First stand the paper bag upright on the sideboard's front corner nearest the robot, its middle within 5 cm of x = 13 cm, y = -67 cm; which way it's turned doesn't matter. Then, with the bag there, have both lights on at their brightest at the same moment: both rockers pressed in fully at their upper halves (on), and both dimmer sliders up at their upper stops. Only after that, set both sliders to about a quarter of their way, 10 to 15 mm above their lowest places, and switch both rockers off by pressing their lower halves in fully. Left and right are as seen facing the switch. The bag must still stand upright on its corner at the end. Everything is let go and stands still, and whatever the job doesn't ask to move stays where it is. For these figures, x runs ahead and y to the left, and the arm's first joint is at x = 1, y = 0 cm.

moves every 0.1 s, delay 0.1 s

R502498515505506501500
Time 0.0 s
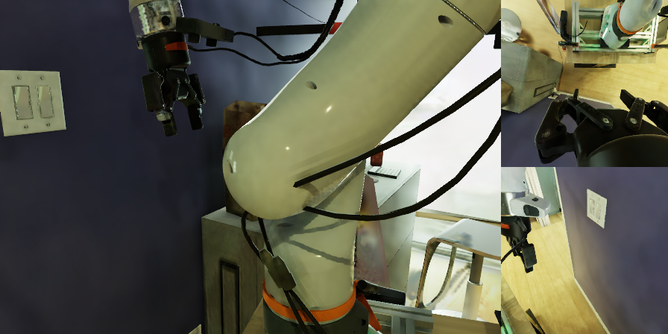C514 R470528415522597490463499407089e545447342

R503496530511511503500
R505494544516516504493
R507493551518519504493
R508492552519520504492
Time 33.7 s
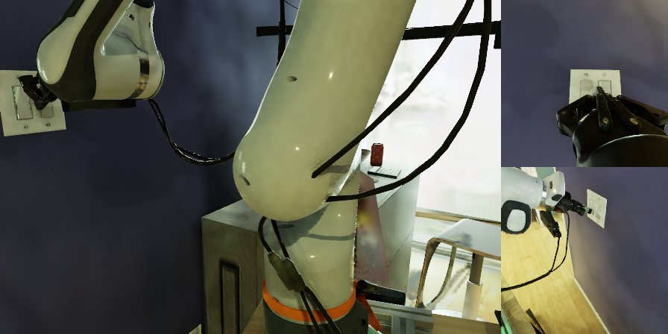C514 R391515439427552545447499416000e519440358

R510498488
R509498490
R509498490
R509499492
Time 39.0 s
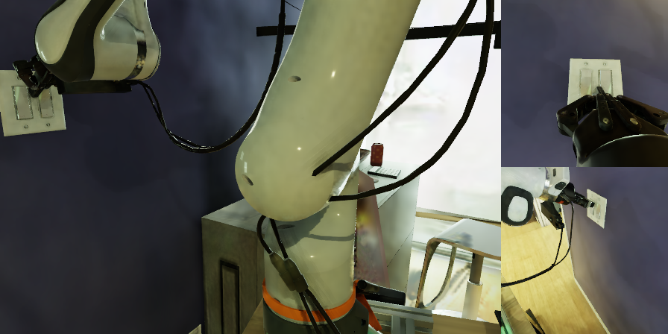C514 R388508441428554543448499415000e520440358

R494487500
R494487500502500502500
R494487500502500502500
R494488500
R498488498
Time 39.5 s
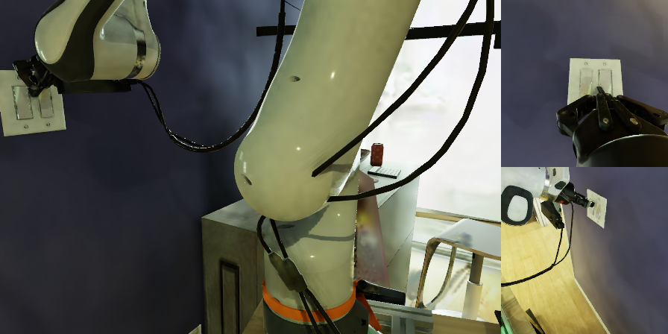C514 R388508441428554544448499415000e520440358

R502488495
R507488493
R511489490
R517497497
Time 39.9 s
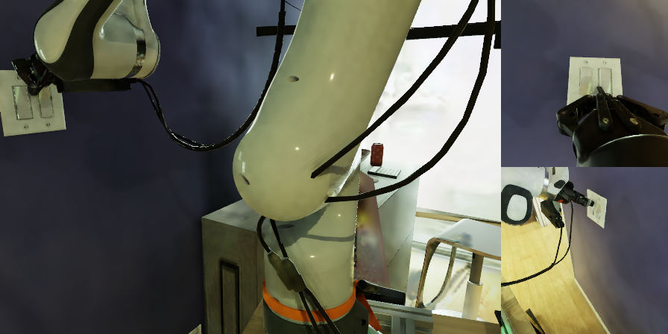C514 R388507441427553544448500415000e521440357

R524508505
R526516512
R524518513
R519516511502498501500
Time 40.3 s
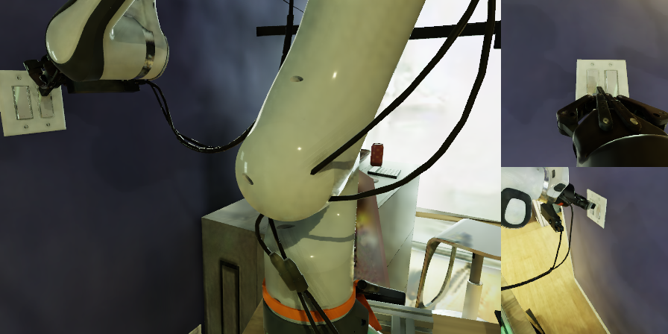C514 R392508444428553545446499416000e523440358

R514513507502498502500
R505508504502497502500
R499505502503497502500
R495503501503497501500
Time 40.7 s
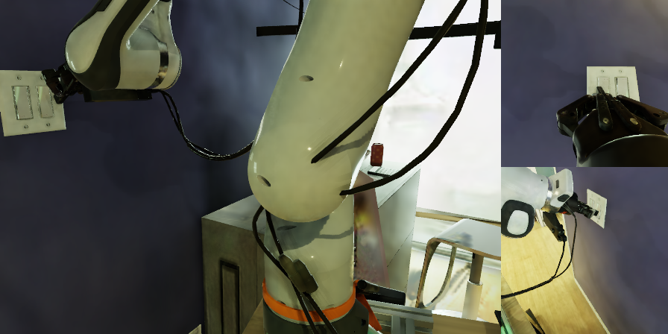C514 R396512449428553544446498416000e524441363

R494501501503498501500
R495500501503498501500
R496498501503499501500
R496497501503499501500
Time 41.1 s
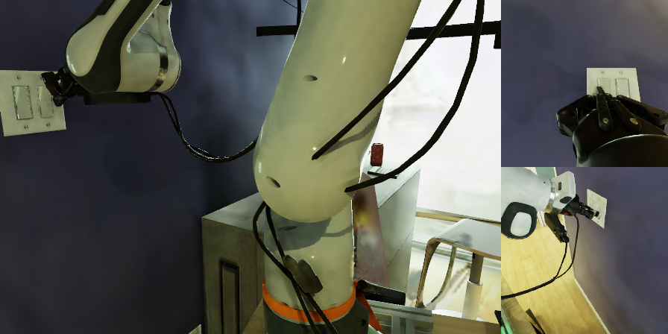C514 R395513449428554544447498415000e524441365

R494497502503499501500
R493496502503499501500
R492497502503499501500
R493497502503499501500
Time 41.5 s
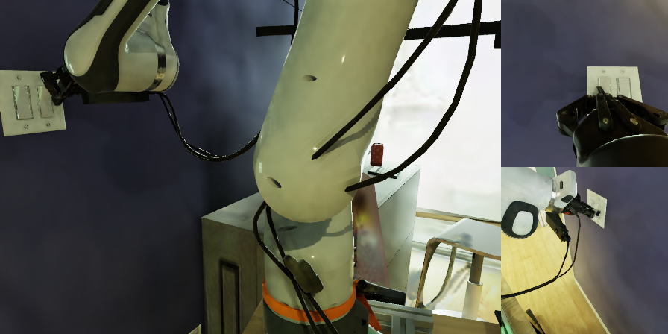C514 R394513450428553544447498415000e523441365

R495498501502499501500
R496498501502499502500
R496497501502499502500
R496497501503499502500
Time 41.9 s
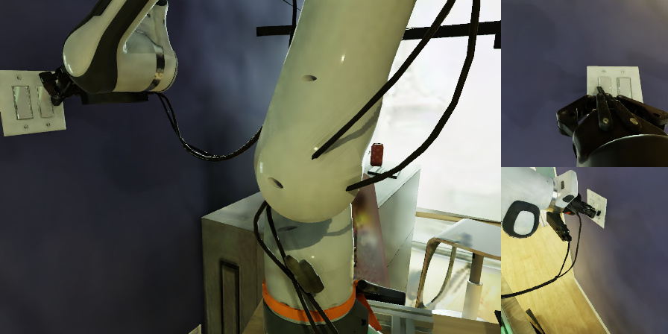C514 R394513450428554544447498415000e522441366

R496496501503499502500
R496495501503499502500
R496495501503499502500
R496489501503499502500
R495482501503499502500
R495476502503499502500
R494470502503499502500
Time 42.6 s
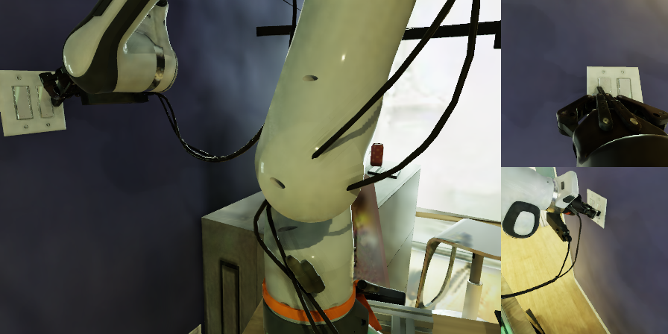C514 R394513450428554544447498415000e522441366

R494472502503499501500
R494476502503499501500
R494482502503499501500
R494486502503499501500
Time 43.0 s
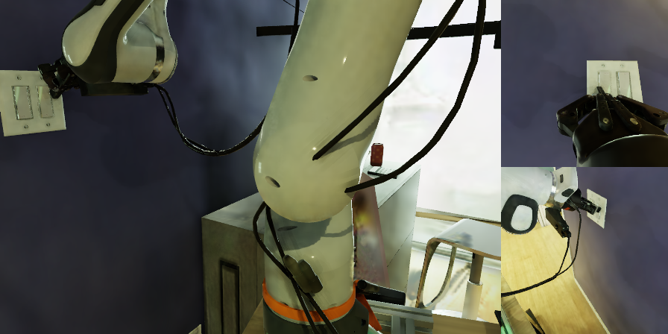C514 R394509450427553544447498415000e524441365

R494488502
R494488502
R494488502
R494488502
R499488499
R504488496
R509489492
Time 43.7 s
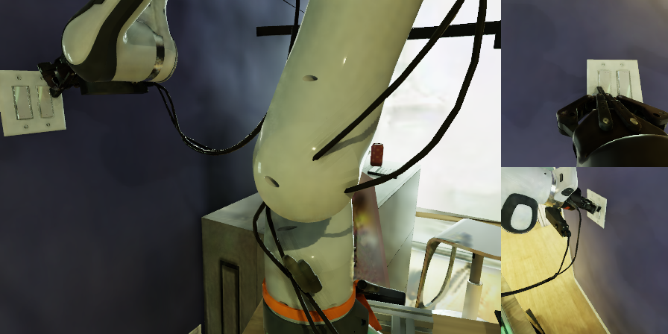C514 R394508450427553544447498415000e525441364

R513490488
R506497475
R499505466
R494509462
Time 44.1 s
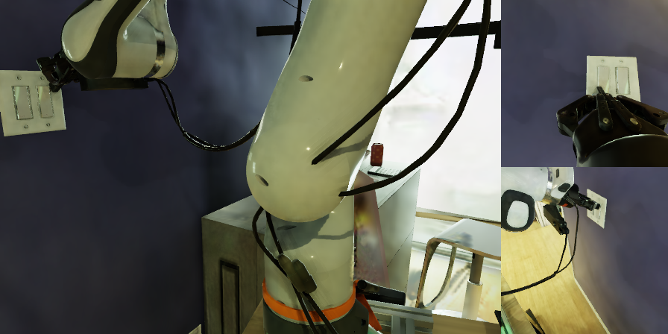C514 R394506448427552545448500415000e525441361

R497508472
R494506484
R492504494
R493503498500502503500
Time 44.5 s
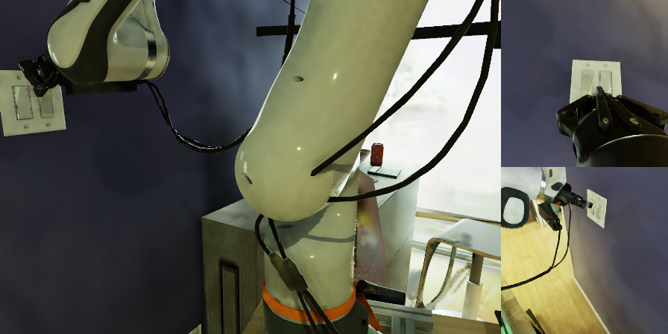C514 R391508440427553543449501414000e523440357

R494502500500501503500
R497500502500501503500
R496498503
R495496503500501503500
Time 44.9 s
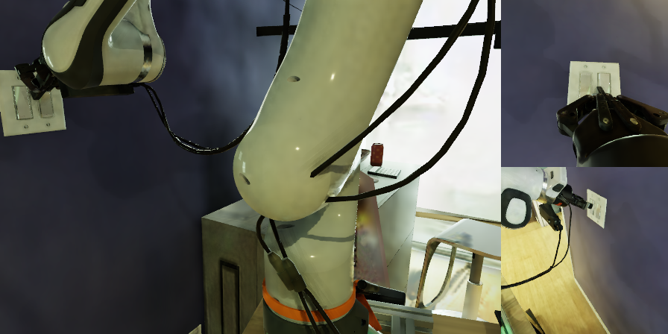C514 R389509440428553543449501414000e521440357

R493495503
R491496503
R492491502
R493486501
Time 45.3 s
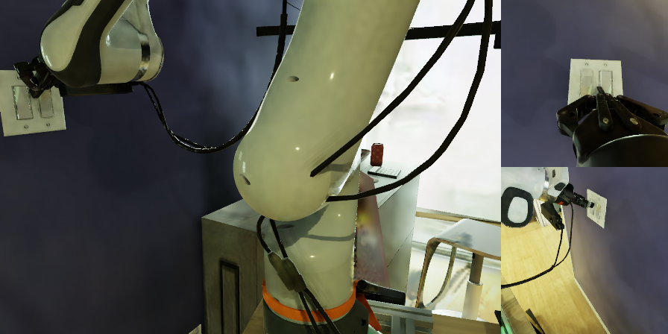C514 R388508441427553544449501414000e520440358

R495486501
R495486501
R495486501
R495486501
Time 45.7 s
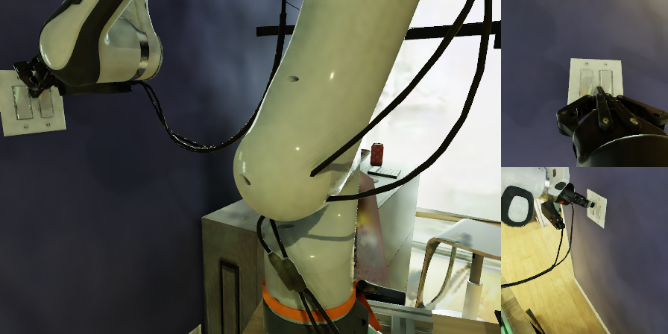C514 R388508441428553544449501414000e520440358

R495486501
R495486501
R495486501
R495486501
R495491500
R495496500
R495501500
R495506500
R496511500
R496514500500501503500
R496515500501501503500
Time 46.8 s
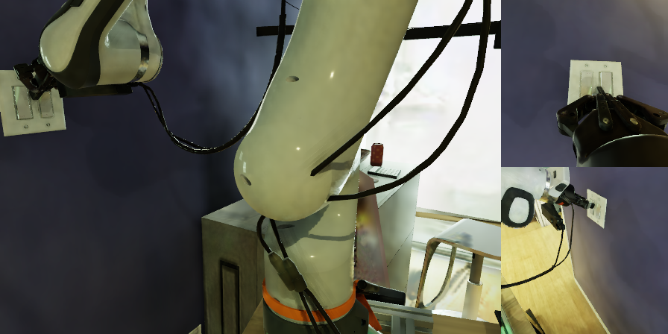C514 R388510441428554544449500414000e519440358

R496514500501501503500
R496512500501501503500
R496510500501500503500
R496509500501500503500
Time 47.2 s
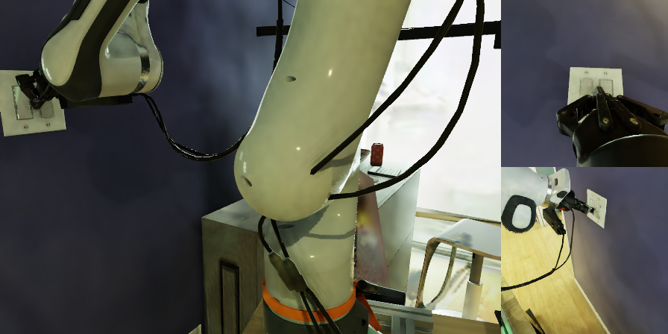C514 R388514441428554544448500414000e517440359

R496508500501500503500
R496506500501500503500
R496503500501500503500
R496500500501500503500
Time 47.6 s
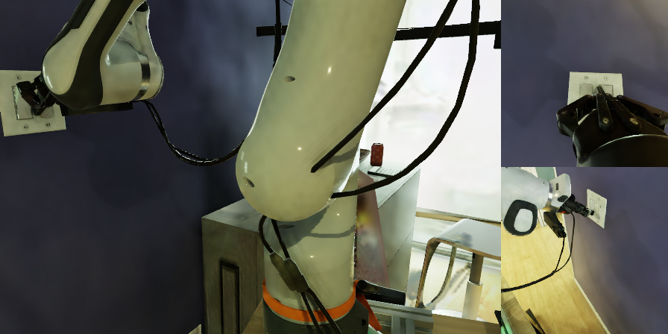C514 R388517441428554543448500414000e515440360

R496498500501500504500
R496497500501500504500
R496497500502500504500
R496497500502500503500
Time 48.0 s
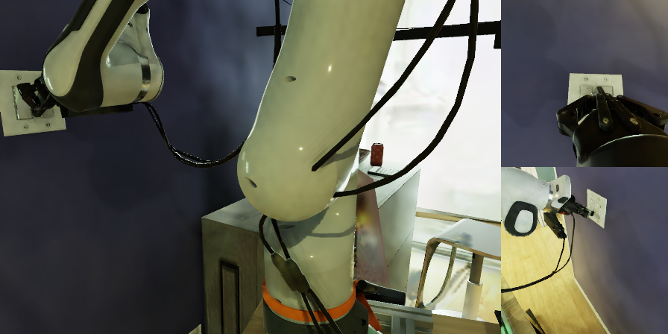C514 R388518441428554543448500414000e515440361

R496497500502500503500
R496497500502500503500
R496492500502500503500
R496488500502500503500
R496488500502500503500
R496488500502500503500
R496488500502500503500
R496488500502500503500
R496488500502500503500
R496488500502500503500
R496488500502500503500
R496488500502500503500
R496487500502500503500
R496486500502500503500
R496486500502500503500
R496486500502500503500
R496487500502500503500
R496487500502500503500
R496487500502500503500
R496487500502500503500
R496487500502500503500
R496487500502500503500
R500489498502500503500
R504490495502500503500
R508492493502500503500
R512494491501500503500
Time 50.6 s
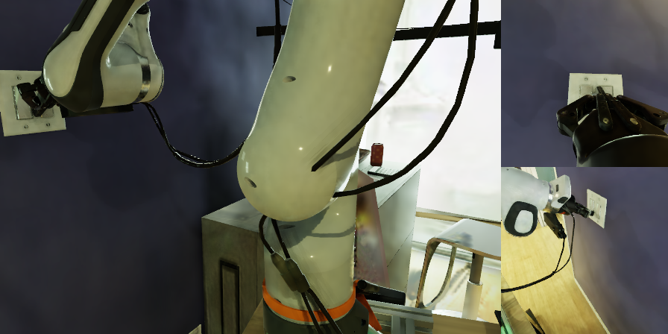C514 R388518441428554543448500414000e515440361

R518489498
R524484506
R527476516
R528472520
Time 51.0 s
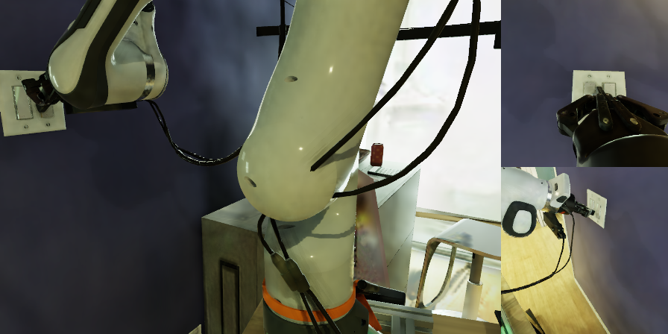C514 R391515443427552545448500415000e518440361

R516478515
R504484509
R497492500
R495498496
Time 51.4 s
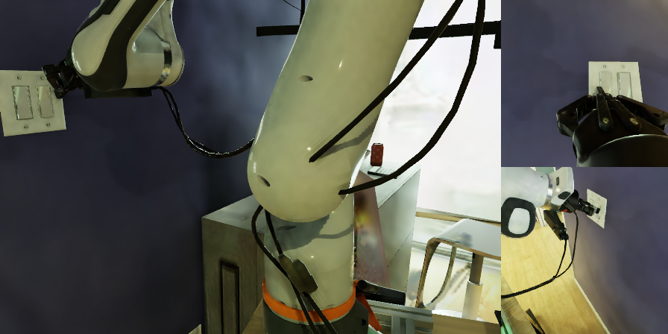C514 R396509450427551545446498416000e525441363

R495499496
R495499499
R494499501
R493499502
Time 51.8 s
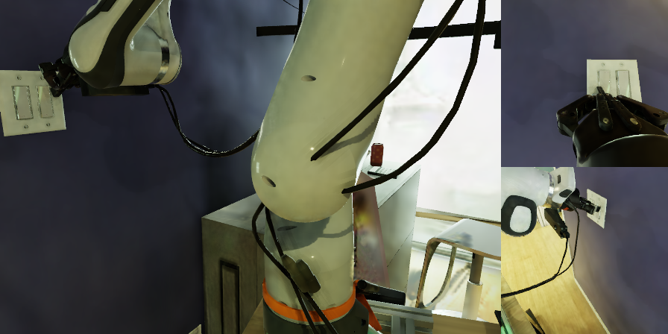C514 R394508450427551544447498415000e525441364

R494493502
R495488501
R495487501
R495486501
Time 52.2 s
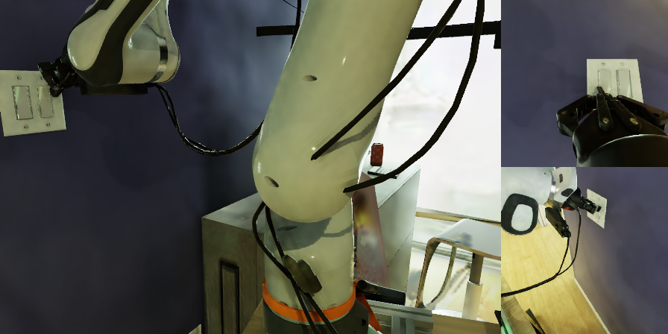C514 R394508450427553544447497415000e524441365

R495487501503499500500
R495488501503499500500
R495488501503499501500
R495488501503499501500
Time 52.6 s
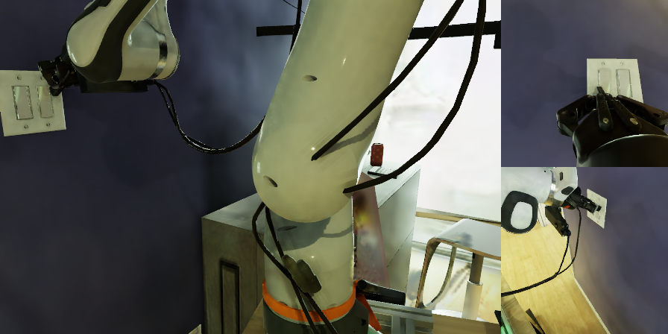C514 R394508450428553544447498415000e525441364

R495488501503499501500
R495488501503499501500
R495494501503499501500
R495500501503499501500
R495506501503499501500
R495512501503499501500
R496515500503499501500
R496516500503499502500
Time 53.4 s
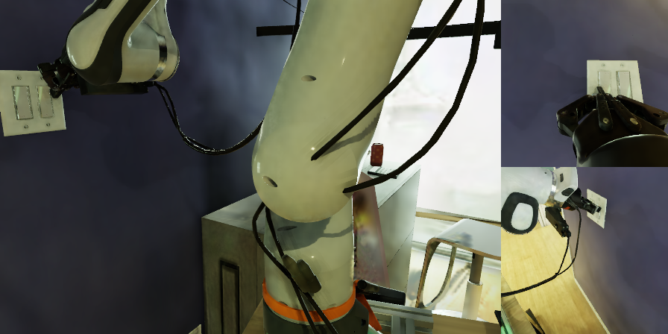C514 R394509450428554544447498415000e524441365

R496514500503499502500
R496509500503499502500
R496506500503499502500
R496505500503499502500
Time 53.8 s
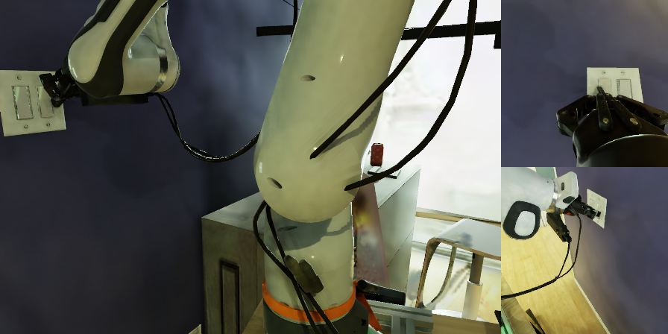C514 R394514450428554544447498415000e521441366

R496506500503499502500
R496507500503499502500
R496505500503499502500
R496502500503499502500
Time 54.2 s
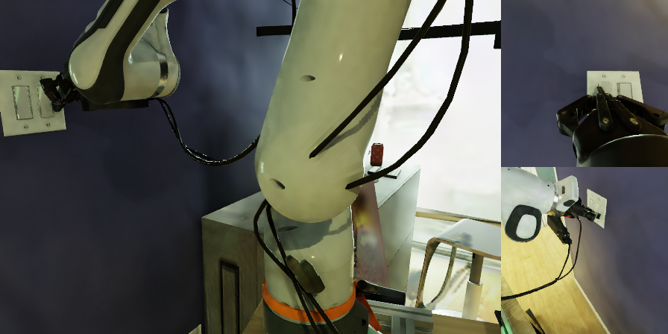C514 R394516450428554544447498415000e520441367

R496499500503499502500
R496498500503499502500
R496497500503499502500
R496497500503499502500
R496497500503499502500
R496497500503499502500
R500497498503499502500
R505496495503499502500
R508496492503499502500
R512496489503499502500
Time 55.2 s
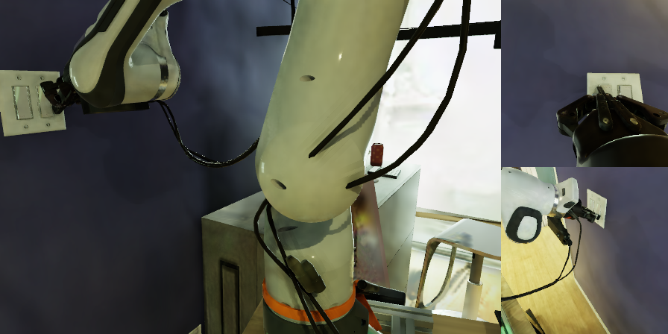C514 R394517450428554544447499415000e519441366

R505502477502499502500
R499506467502499502500
R498507468
R495508471
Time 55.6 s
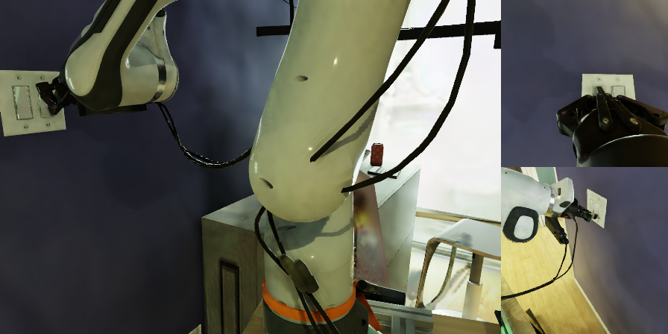C514 R393518445428553544448499415000e519440364

R496509478
R496509482
R496508485
R500506491503500501500
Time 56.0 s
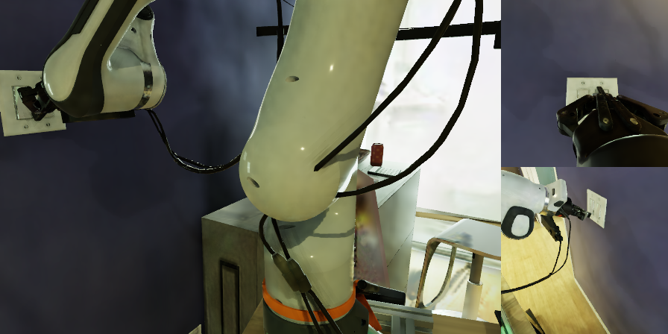C514 R389520437427553543448498414000e516440361

R500504498503500501500
R501502503503501501500
R499500505503501501500
R497499505503501501500
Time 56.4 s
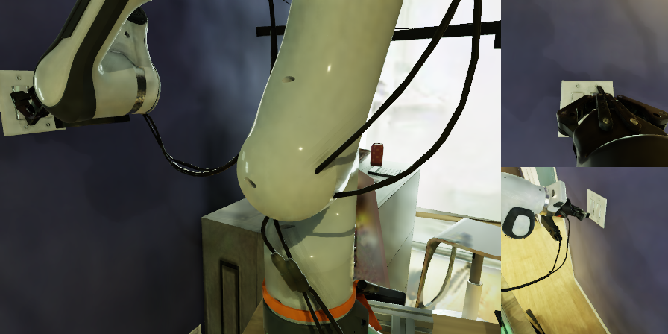C514 R388522436427553542449498414000e513440360

R497498505503501501500
R499498504503501501500
R500498504503501501500
R500497504503500501500
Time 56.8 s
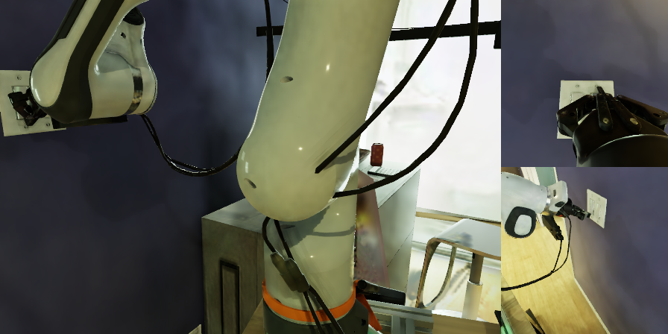C514 R386522436427553543448498414000e512440361

R500497504503500501500
R499496505503500501500
R499497505503500501500
R499497505503500501500
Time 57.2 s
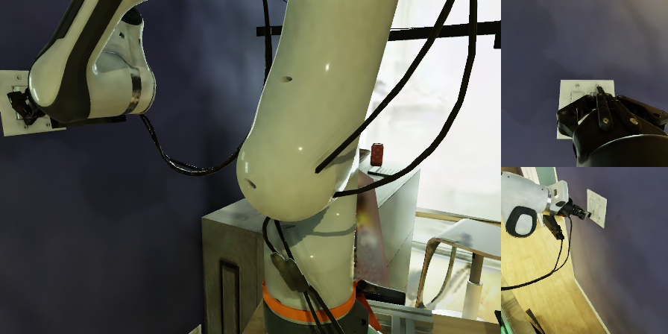C514 R386522437427553543448498414000e511440361

R499497504503500501500
R500497504
R501497503
R501497503
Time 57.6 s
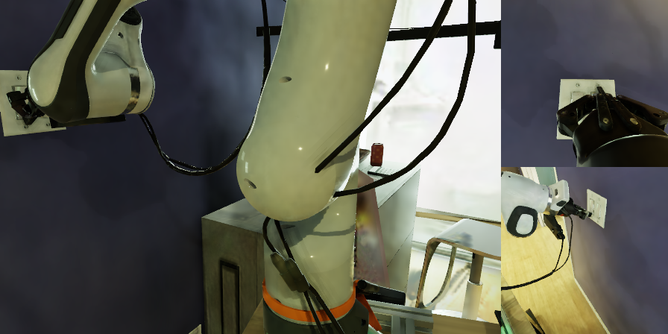C514 R385521437427553543448498414000e511440361

R501497503
R501497503
R501497503
R501497503
R506497500
R510496497
R516496498
R522496499
R527497508
R529498514
R526498516
R521499512
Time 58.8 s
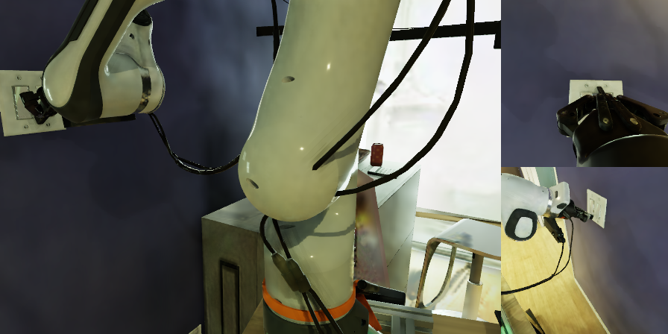C514 R390522442428553544447500415000e513440362

R514498504
R506498499500499503500
R500496497500499503500
R496496497500499503500
